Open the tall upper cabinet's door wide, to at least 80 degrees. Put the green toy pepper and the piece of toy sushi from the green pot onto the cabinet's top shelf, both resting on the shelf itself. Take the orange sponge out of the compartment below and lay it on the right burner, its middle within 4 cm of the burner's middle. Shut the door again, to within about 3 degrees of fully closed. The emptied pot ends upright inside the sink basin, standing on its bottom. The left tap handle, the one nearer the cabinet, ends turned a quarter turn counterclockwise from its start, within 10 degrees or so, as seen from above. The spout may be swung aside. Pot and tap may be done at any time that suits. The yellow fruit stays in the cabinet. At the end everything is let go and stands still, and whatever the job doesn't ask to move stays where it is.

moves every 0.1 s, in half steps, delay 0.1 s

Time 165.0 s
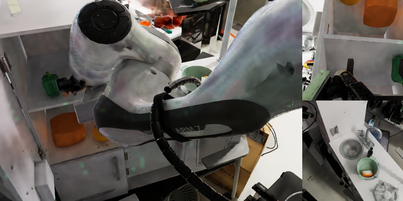C542 R460613378471579555411499455062e572538279

R574500516488506495500
R574500518488506493500
R586500522487508491500
R566498518490504495500
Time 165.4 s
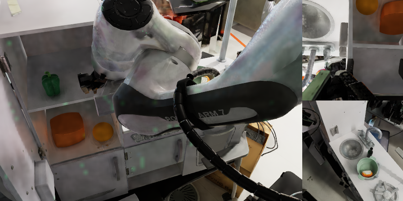C542 R472614381477582552408499461062e578535280

R567498522488504495500
R570500525486504496500
R580502530484506494500
R559500524487504498500
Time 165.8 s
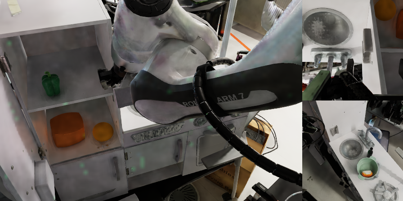C542 R483616385482585549406500465062e583533281

R558502527487504498471
R559506530487504500471
R568510538485504498475
R551504533489502499485
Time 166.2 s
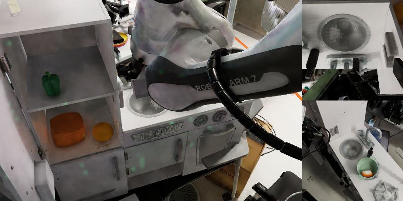C542 R494617390486588545405500470044e586532282

R551506539489502499495
R550508541488504502500
R557512550486504502500
R544508543490502501500
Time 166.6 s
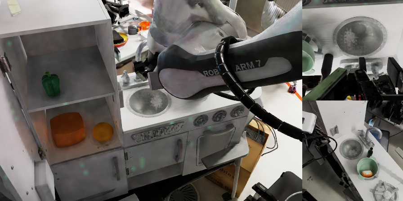C542 R503620395488590542404500473034e588532284

R546510549490502501500
R545514551490504501500
R551520560488504502500
R537516554492502500500
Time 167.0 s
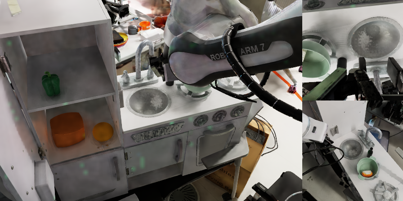C542 R513622401489592538403498477034e589532286

R538516558492502500500
R537518562490504501500
R542518571490504501500
R530512564492504500500
